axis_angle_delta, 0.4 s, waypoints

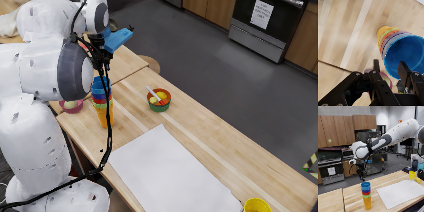R 464 326 296, -4 0 -100, -99 -17 4, 36. Camera -75 -370 972, 55 42 -72, 61 -79 0

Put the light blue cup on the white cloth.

position: 0.1 -0.2 -4.6; rotation: -0.23 0.92 0.32 0.4; gripper: 3.6
